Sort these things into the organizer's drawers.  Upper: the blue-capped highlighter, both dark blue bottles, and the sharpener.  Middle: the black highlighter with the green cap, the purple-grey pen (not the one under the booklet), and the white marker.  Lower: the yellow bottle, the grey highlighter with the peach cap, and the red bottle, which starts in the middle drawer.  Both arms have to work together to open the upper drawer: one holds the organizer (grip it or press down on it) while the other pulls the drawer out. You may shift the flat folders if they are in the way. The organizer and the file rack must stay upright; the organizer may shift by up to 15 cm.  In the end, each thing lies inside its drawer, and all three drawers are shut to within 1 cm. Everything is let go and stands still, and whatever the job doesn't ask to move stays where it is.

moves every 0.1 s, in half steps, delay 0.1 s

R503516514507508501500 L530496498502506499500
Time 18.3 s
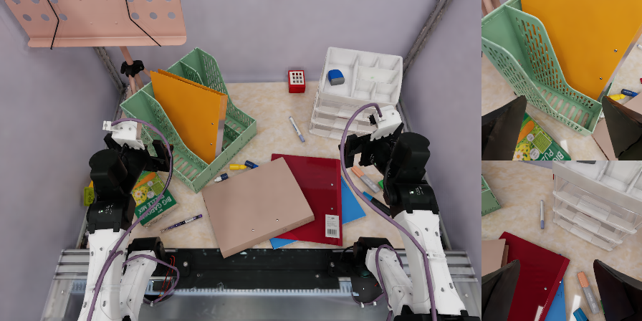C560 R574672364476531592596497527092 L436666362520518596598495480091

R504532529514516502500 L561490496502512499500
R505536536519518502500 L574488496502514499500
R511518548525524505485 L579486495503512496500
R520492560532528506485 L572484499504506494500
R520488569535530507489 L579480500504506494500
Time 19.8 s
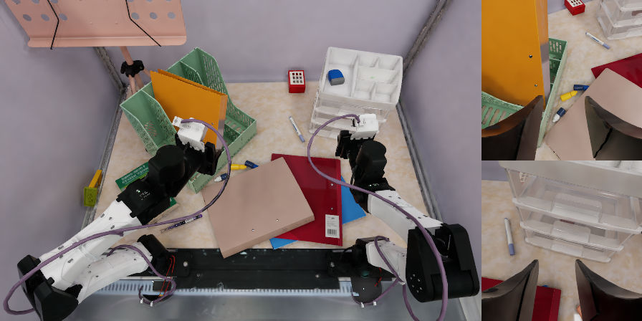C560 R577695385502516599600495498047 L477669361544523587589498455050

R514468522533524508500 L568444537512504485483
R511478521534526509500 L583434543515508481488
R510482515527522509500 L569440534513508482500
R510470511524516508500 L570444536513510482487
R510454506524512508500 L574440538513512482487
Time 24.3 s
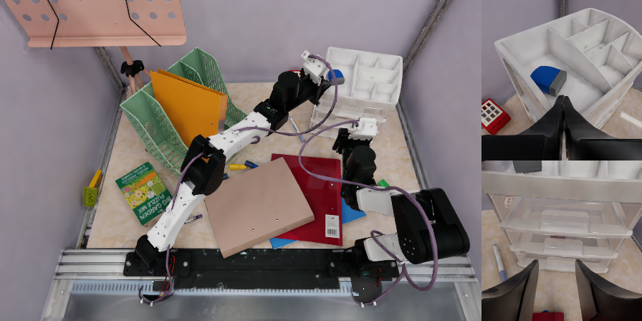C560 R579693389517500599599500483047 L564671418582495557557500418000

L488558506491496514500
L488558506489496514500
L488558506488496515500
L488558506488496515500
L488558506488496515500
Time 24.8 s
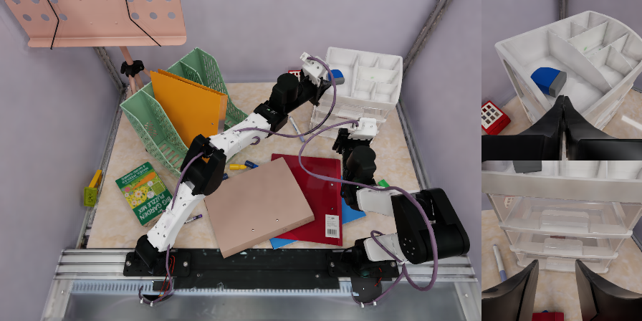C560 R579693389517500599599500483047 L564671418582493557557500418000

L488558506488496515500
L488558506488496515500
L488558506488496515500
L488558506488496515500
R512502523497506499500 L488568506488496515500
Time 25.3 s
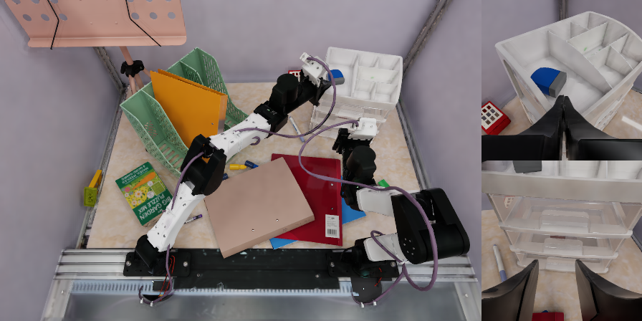C560 R579693389517500599599500483047 L564671418582492557557500418000

R523502544497510499500 L488578506486496516500
R526502563497512499500 L488586506487496518500
R527492574500510500500 L488594506485496519500
R521482568503508501500 L488598506483496520500
R516480548504506500500 L488598508481496521500
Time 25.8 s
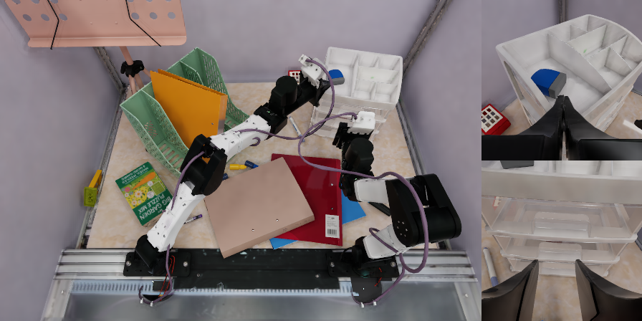C560 R582696395520503598598499480047 L564671418582489557557501418000

R512486541503506501500 L488598508481496523500
R510490537 L488598508481496523500
R511490539 L488598508481496523500
R513488538503506501500 L488598508481496523500
R514490536503506501500 L488600508479496524500
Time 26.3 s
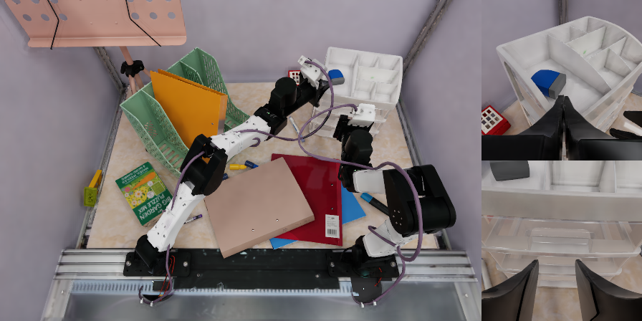C560 R583695401522503598598499478047 L564671418581487557557501418000

R511490535 L488598508479496524500
R514490536 L488600508479496524500
R514488531504504500500 L488598508479496524500
R511490526 L488598508479496524500
R508490520 L488598508479496524500
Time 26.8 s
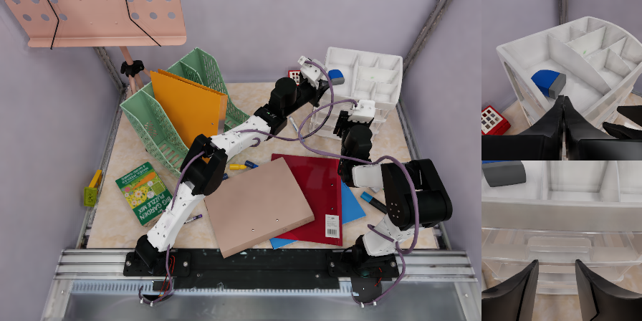C560 R584695404523503597597499477047 L564671418581487557557501418000

R506486520 L488600508479496524500
R506482520504502500500 L488600508479496524500
R507484519504504500500 L488598508479496524500
R506486517 L488600508479496524500
R505494509 L488598508479496524500
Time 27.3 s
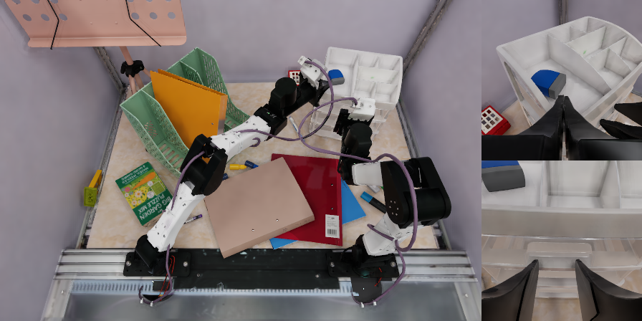C560 R584695406523502597597499477047 L564671418581487557557501418000

R505496504 L488598508479496524500
R505494502 L488598508479496524500
R505494502 L488598508479496524500
R503494501 L488598508479496524500
R503494501 L488598508479496524500
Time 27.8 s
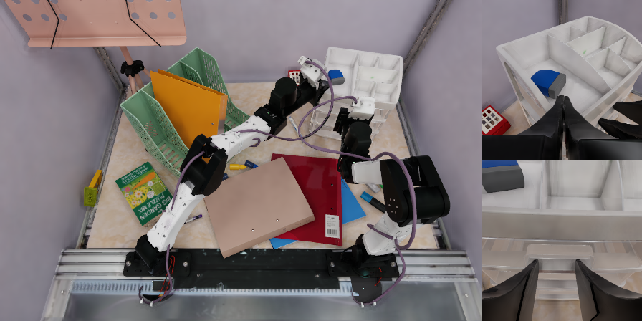C560 R584695406524503597597499476047 L564671418581487557557501418000

R503494501 L488598508479496524500
R503494501 L488598508479496524500
R501494502 L488598508479496524500
R500494500 L488598508479496524500
R500494500 L488598508479496524500
R500494500 L488598508479496524500
R500494500 L488598508479496524500
R500494500 L488598508479496524500
R498494501 L488598508479496524500
R500494500 L488598508479496524500
R500494500 L488598508479496524500
R500494500 L488598508479496524500
R500494500 L488598508479496524500
R499504503500498500508 L488598508479496524500
R501512502498500501508 L488598508479496524500
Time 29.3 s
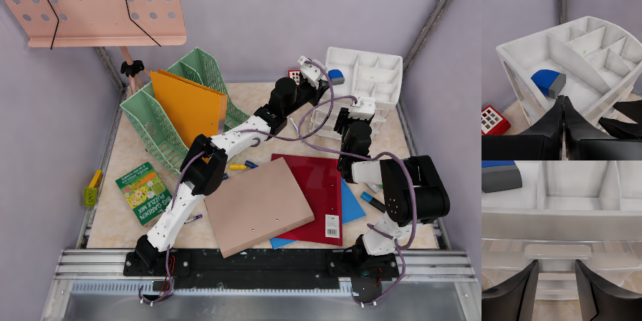C560 R585695406525503597597499475047 L564671418581487557557501418000

R501510506498500501511 L488598508479496524500
R502508508500500500506 L488598508479496524500
R502506508 L488598508479496524500
R501504506 L488592508481496523500
R501504506 L488592508481496523500
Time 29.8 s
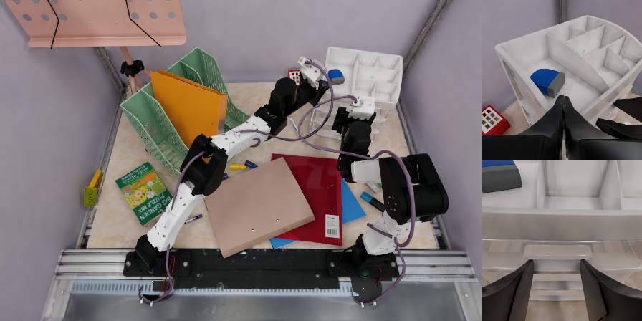C560 R585695407525503597597499475059 L564672418582487556557501418000

R501504506 L488592508481496523500
R501504506498500501521 L488592508481496523500
R500504504498498501521 L488590508481496523500
R497504504498498501517 L488588508480496522500
R497504504498498501517 L488588508480496522500
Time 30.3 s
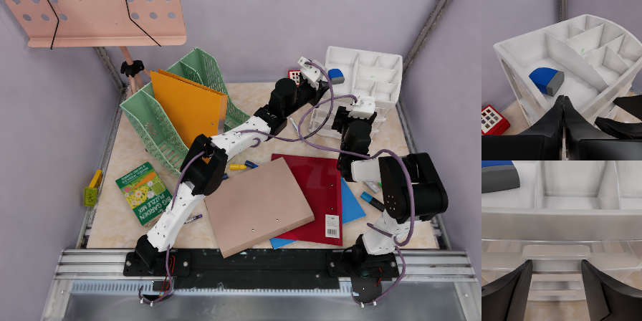C560 R585695408525503597597499475062 L564672418582488556557501418000

R497504504498498501517 L487588509480496522500
R491504491498498501517 L487588509480496522500
R485504479500496500517 L488588508480496522500
R481504458500496500517 L488588508480496522500
R474504437498496501517 L488588508480496522500
R474504419498498501517 L489588510480496522500
R472504411497498499517 L488588511480496522500
R473504413499498498517 L487588509480496522500
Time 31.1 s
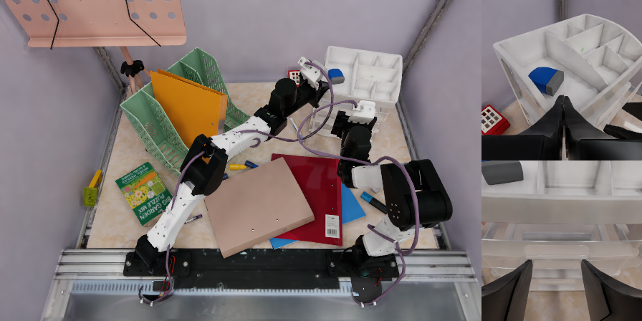C560 R584695402525503597597499475062 L564672418582488556557501418000

R474504414500498500517 L487588509480496522500
R474502414500498500517 L488588508480496522500
R477502420500498500517 L489588510480496522500
R480502436500498500517 L488588511480496522500
R483502446502498499517 L489588510480496522500
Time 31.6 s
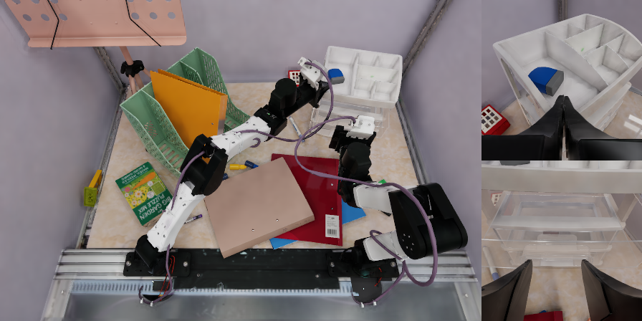C560 R580695389525504597597499475062 L564672418582488556557501418000

R485502454502500499517 L488588508480496522500
R487502453502500499517 L488586508480496522500
R488502455502498499517 L488586508481496521500
R491502460502498499517 L489586510481496521500
R492502466504498498517 L489586510481496521500
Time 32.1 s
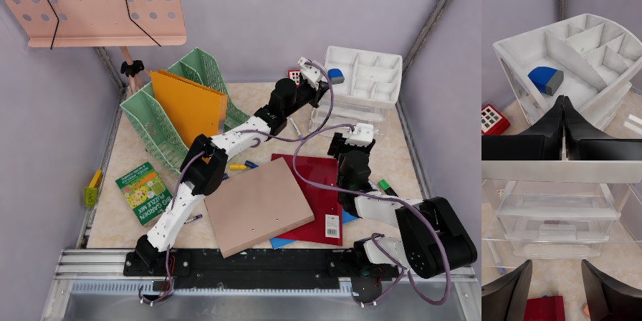C560 R578695383525504597597499475062 L564672418582488556557501418000

R492502468504500498517 L489584510480496522500
R492502468504500498517 L489586510480496522500
R492500463504498498517 L489584510481496521500
R495500469504498498517 L489584510481496521500
R496502475502498499517 L489584510481496521500
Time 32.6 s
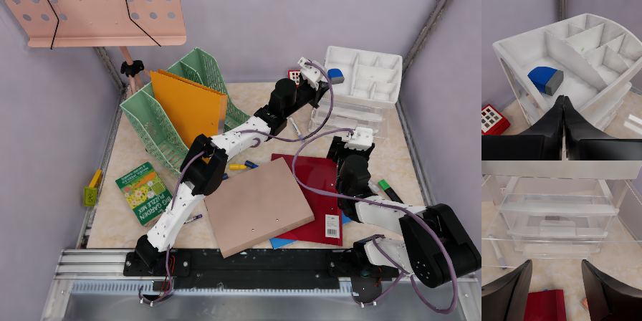C560 R577695380525504597597499475062 L564672417582488556557501418000

R499500480504500498517 L489584510481496521500
R498502483504500498517 L489584510481496521500
R498500483504500498486 L489584510481496521500
R498500483504500498486 L489584510481496521500
R499502485502500499488 L489584510481496521500
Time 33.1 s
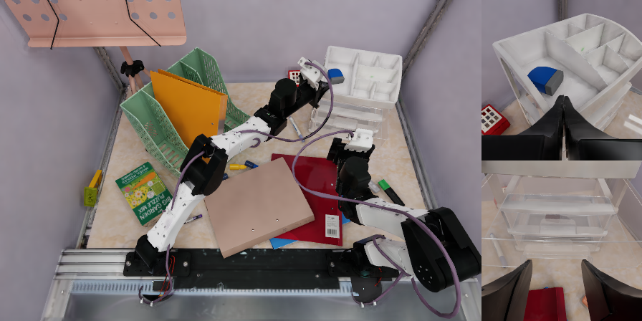C560 R577694379525503597597499475056 L564672417582488556557501418000

R498514488 L489584510481496521500
R500532491489498497500 L489584510481496521500
R500500500500500500500 L489584510481496521500
R500500500 L489584510481496521500
R499494503 L489584510481496521500
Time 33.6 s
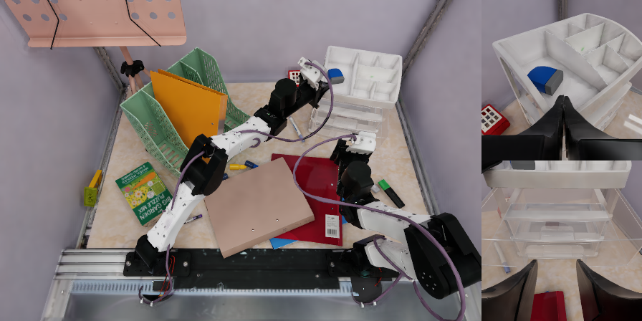C560 R577691377525497597597501475049 L564673417582488556557501418000

L489584510481496521500
R498504501 L489584510481496521500
R498508501 L489584510481496521500
R498508501 L489584510481496521500
R498510501 L489584510481496521500
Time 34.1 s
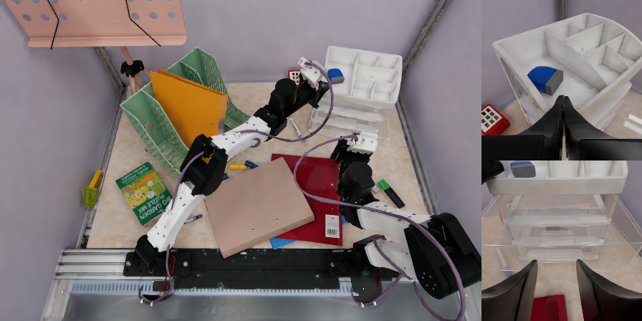C560 R577689377525495597597503475049 L564673417582488556557501418000

R495508491496498500500 L489554510481496521500
R493508481498494501500 L489524510481496521500
R493508479 L489514510481496521500
R493506479496494497500 L488484508483496520500
R487504484494494496500 L488456508489496514500
R486508487493494495500 L488446508494496510500
R484514490485494488500 L492438493499498503500
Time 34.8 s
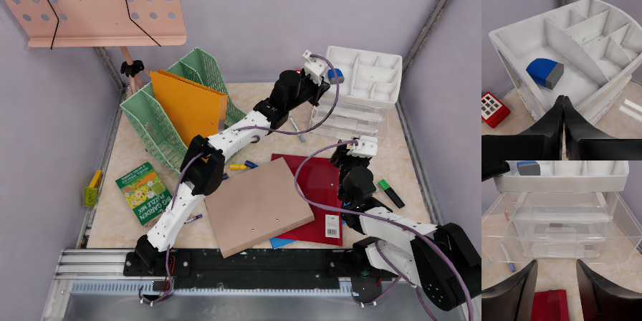C560 R575689374522494597598503478049 L564673418582502558558499418000

R486520494477496481500 L495438473502502499500
R484524495467492472500 L498436445501504502500
R485520497465490466500 L491432421497504504500
R491512496468486469500 L480434405496504509500
R496514493470484473500 L471428396496504509500
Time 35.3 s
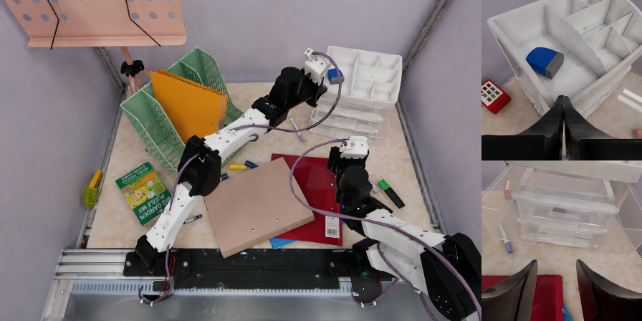C560 R573693372518505598598489483049 L561674414580512559559498419000

R500520487469480475500 L469434392497504511500
R498510492477484482500 L481420420
R503510489479482486500 L472414429506504499514
R506512486480478488500 L464418435506504499507
R511514478477476487500 L447436428501504506506
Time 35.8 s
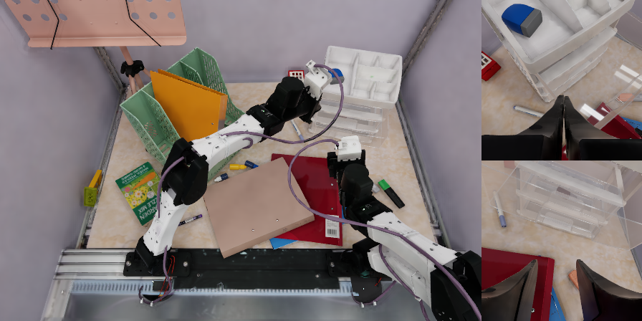C560 R573698369511519598596474494049 L555679400577530556559498419006

R505508484484478490500 L464424442504504500500
R502516479479476490500 L464424444506504499505
R505524475475474490500 L462432443504504500506
R515528468471474488500 L448452434500504504505
R508516476480478492500 L464442447503506501500
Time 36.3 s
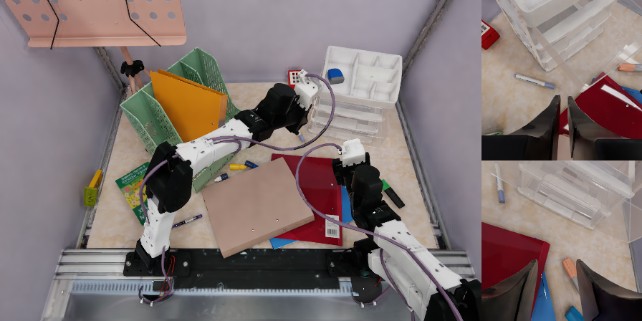C560 R577703364503529596595468506049 L543683391572544554560498420009

R505516475478476491500 L463440449503506501506
R504514473476474492500 L462444452503506501506
R516514469473474491500 L448460443498504505500
R509502478479478495500 L463454454
R504498478482474496500 L465454453501504502505
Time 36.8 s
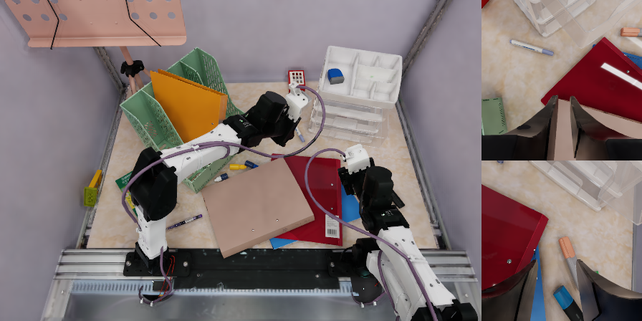C560 R582709358498544590591464520049 L532688381566557549560499420014

R504500478479472495500 L465458450502504504505
R516500474477472494500 L455468440497506508500
R511494481482478496500 L469460448501506502500
R507498478483472498500 L471462448499506503506
R510504475479470498500 L469466444499506503506
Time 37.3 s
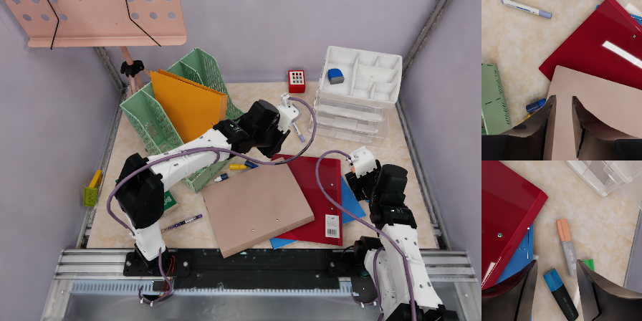C560 R587712354492556583587464533049 L522693373559568544561499421020

R521506471476470497500 L460476435496506509505
R512496480484474499500 L473470448499506503500
R510500479486468498500 L473470448499506503506
R514504475487466496500 L471476448497506504505
R527506470483466493500 L459486438496506509500
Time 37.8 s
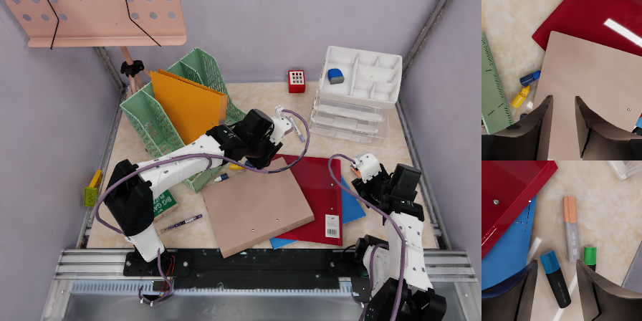C560 R593717349487568572582466546049 L513697363551578538560499420028

R517498480489470497500 L474476450497506504500
R511502478487468497500 L473478451497506504500
R510506479487468497500 L472484449497506504500
R520508478485468497500 L460496440495504507500
R512502485490474498500 L474486450
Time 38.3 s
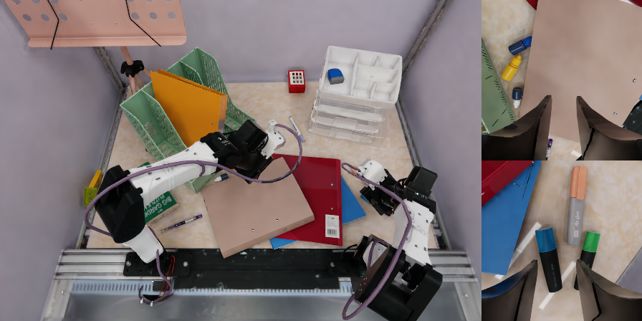C560 R599721344483577561573468561049 L503702353541586530560500420030

R503506489489478505500 L474488455499504503500
R496508493489482513500 L473492456497502504500
R500512496486484516500 L464506447494502505500
R499504498489490517500 L476496458
R494494501496492513500 L481502463496502502500
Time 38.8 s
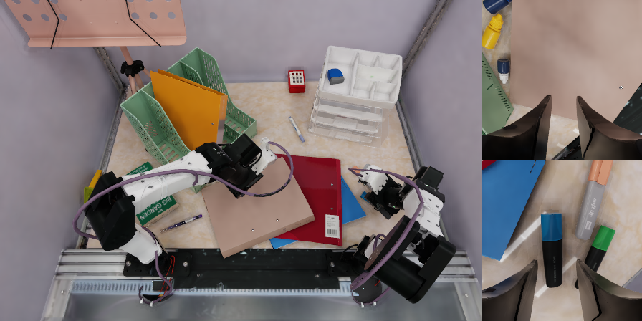C560 R602727340476584548566478572049 L493709343531592523558501419030

R491480505503496510500 L486502469496500502500
R492478506505498509500 L486508469495500503500
R492478506505500509500 L489506470495500503500
R492478506505500509500 L495500478497498499500
R492480506505500509500 L505498484499498498500
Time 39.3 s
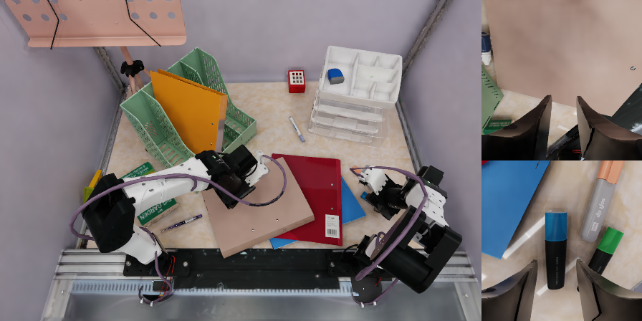C560 R602728340473585546564480574049 L486715337522596516557501418030

R492488502502500508500 L510498488499498498500
R493494499501500506500 L514498493
R495498498 L515502494498500496500
L515506494497500499500
L516506496
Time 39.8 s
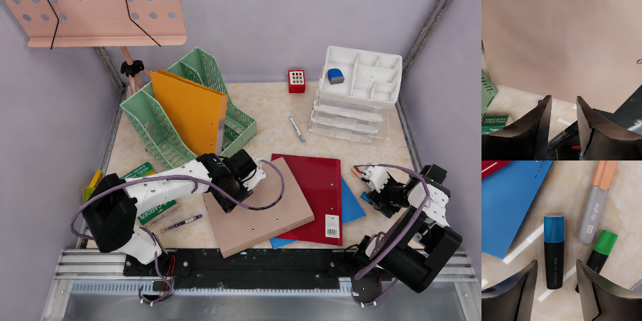C560 R601726341470583547565481574049 L484717335518598513557501418030

L517506498499500498500
L519498497
L522494500
L522490500503500492500
L523488502503500492500
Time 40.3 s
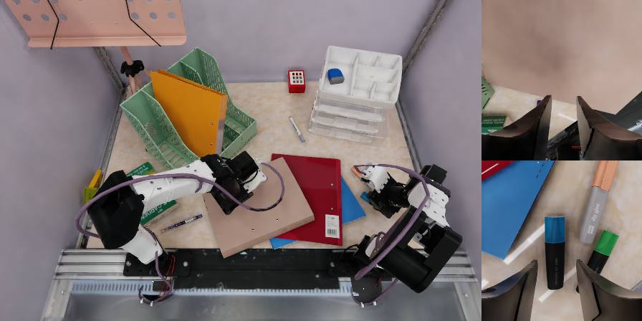C560 R601726341470583547565482574049 L483720334514598511557501418030

L523488502503498492500
L523488502503498492500
L521488502503500492500
L521488505503500492500
L517488507504500494500
L516490510504500494500
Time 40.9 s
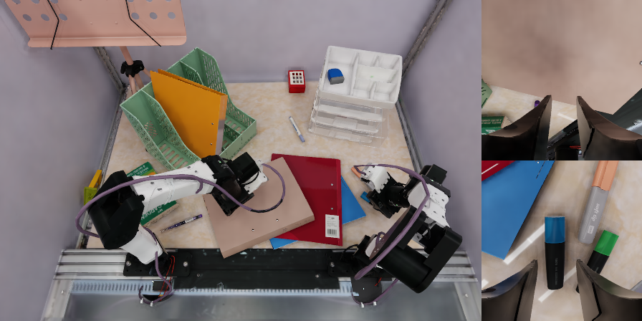C560 R601726341470583547565482574049 L484720333515598511558501418030

L514490509504500494500
L508494507
L504498503
hold
hold
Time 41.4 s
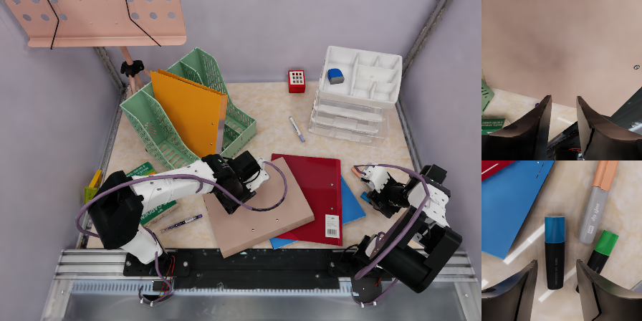C560 R601726341470583547565482574049 L486719334517598513558501418030

R499506503496500502500
R497512504494500505500
R498514505492500506500
R500518504488500508500
R500520504488500508500
R499518503490500507500
R496520502488500508500
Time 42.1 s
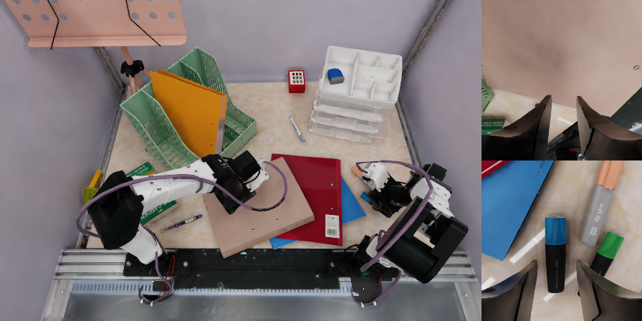C560 R601728341466584544566488574049 L486719334517598513558501418030

R496520502488500508500
R499520503488500508500
R496522502488500508500
R496522502488500508500
R496520502488500508500
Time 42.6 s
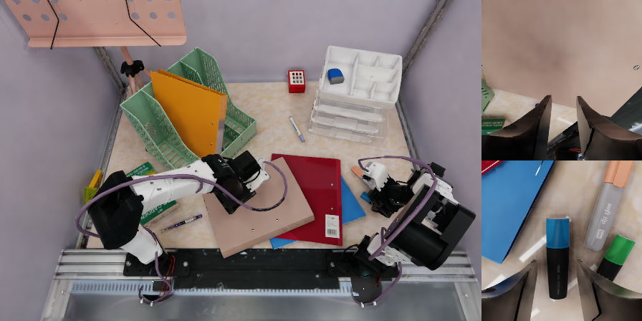C560 R601731341462584539566495575049 L486719334517598513558501418030

R496520502488500508500
R496522502488500508500
R496522502490500507500
R495520498492500506500
R492520493492500506500
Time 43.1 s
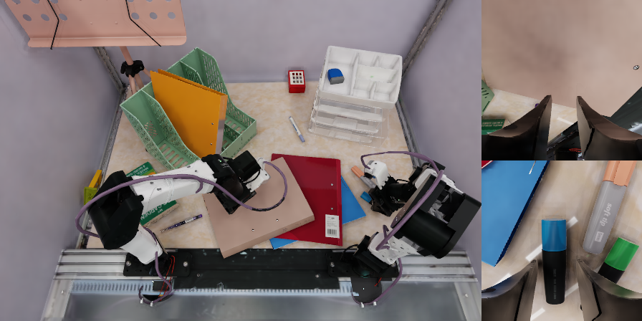C560 R602733342459584536566500575049 L486719334517598513558501418030

R500500500500500500500
hold
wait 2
R499500503500500500462
R499500503500500500462
R501500502500500500471
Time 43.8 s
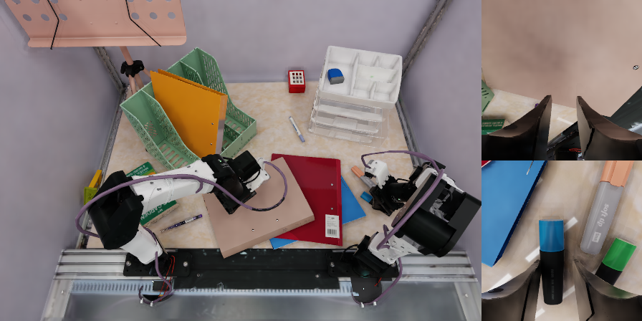C560 R602733343459584536566500575033 L486719334517598513558500418030

R501500502500500500486
R501500502500500500486
R501500502500500500486
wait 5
R497486499506500495490
R496470500511500490490
R487446500516500487490
R477432498516500487490
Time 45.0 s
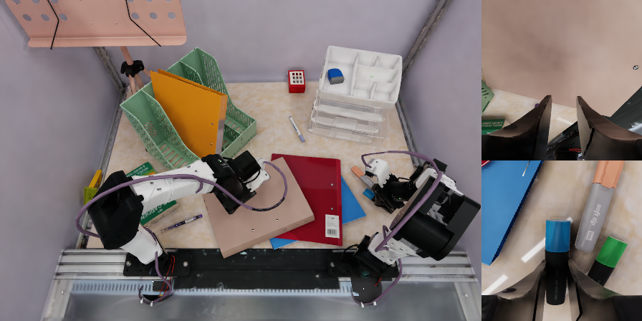C560 R603730344463584540566494575026 L486719334517598513558500418030

R456420493506498495490
R445410490500498500490
R439394495494498505490
R440382502490500507490
R443380507488498511490
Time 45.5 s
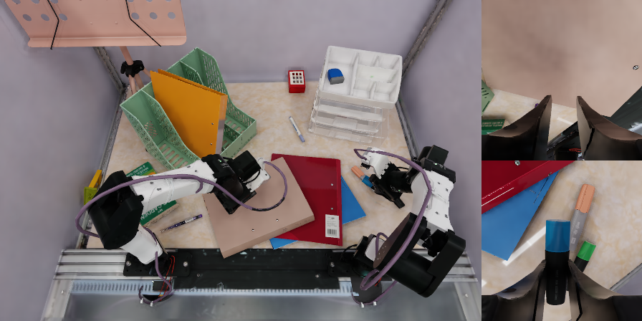C560 R597711348466582547562482576026 L486719334517598513558500418030

R445384511485496510490
R456390520485494510490
R464396530484492508490
R474402545485492506490
R477406557487490505490
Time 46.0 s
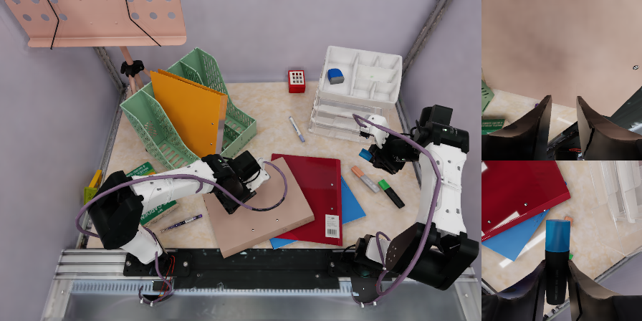C560 R589684357460580545556483581026 L486718334517598513558500418030

R479432560486492503490
R482456561486492503490
R484476556485494501490
R490500559487494500490
R495520565488496499490
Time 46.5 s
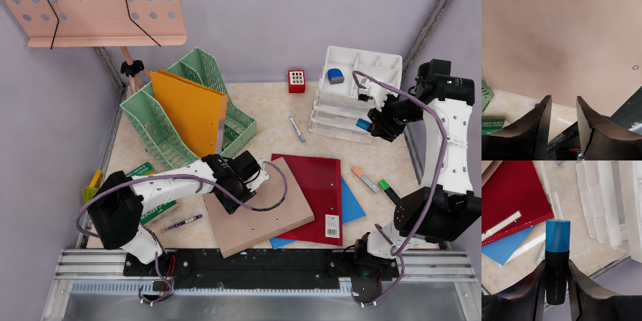C560 R585670373456580540550485585026 L486718334517598513558500418030

R501538567488496499490
R509554565490496498490
R517562563494494496490
R522566561498494496490
R519544546503494496490
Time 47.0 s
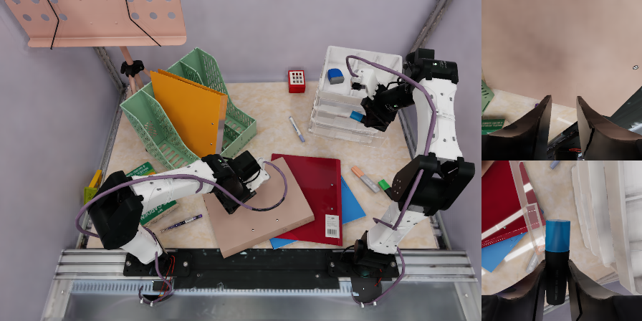C560 R586678385453582532548493588026 L486718334517598513558500418030

R518542540503494496490
R515540533503494496490
R516542530501494497490
R513536525
R510536515497498499490
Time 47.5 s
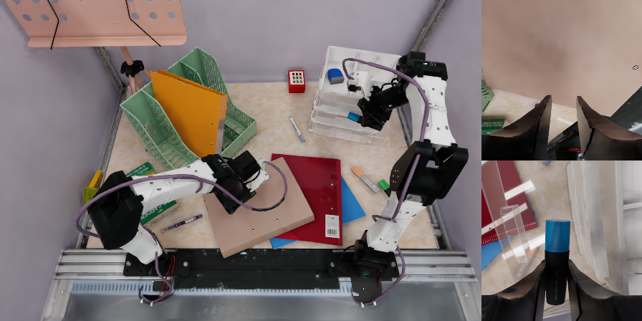C560 R587687390453583529545494589026 L486718334517598513558500418030

R509532509496498500490
R509532504
R507536501494500501490
R507534501492500502490
R507536496492500502490
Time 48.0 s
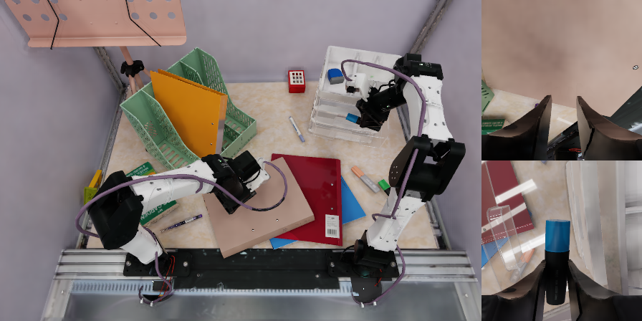C560 R588690392452584528544495590026 L486718334517598513558500418030

R506542495488500502490
R506542495488500502490
R505534493490500503490
R505528493492500502490
R504520491
